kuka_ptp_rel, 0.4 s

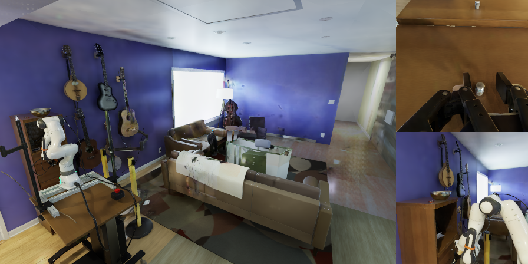R joints -2 26 -4 -146 -3 198 -4, 544 -56 26, 44 -5 -90, -4 100 -8, 36. Camera -2014 610 1016, 56 -78 -28, -81 -58 0

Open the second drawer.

PTP_REL {A1 -0.34, A2 -0.04, A3 0.49, A4 -0.02, A5 0.74, A6 0.01, A7 -0.74}
GRIP(36.3)
